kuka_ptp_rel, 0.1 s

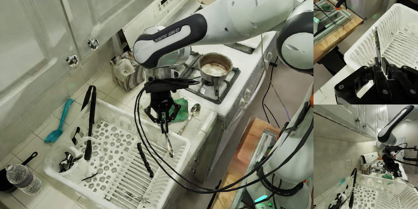R joints -22 8 15 -128 26 101 28, 394 72 171, -46 53 -71, 73 68 4, 9. Camera 181 467 929, 31 -50 -81, -85 -52 0

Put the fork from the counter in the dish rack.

PTP_REL {A1 0.80, A2 -0.68, A3 0.61, A4 -1.66, A5 2.38, A6 2.25, A7 1.17}
GRIP(0.0)
